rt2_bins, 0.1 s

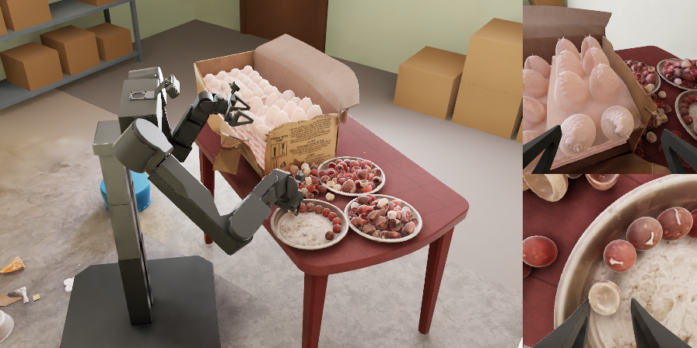R 477 -64 27, 27 17 -95, 71 -70 7, 40. L 360 240 264, 93 1 -37, 0 -100 -1, 99. Camera 172 -1542 1217, 11 82 -56, 99 -13 0

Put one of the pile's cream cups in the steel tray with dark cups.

0 133 130 137 128 128 128 153 128 128 128 128 128 128 2
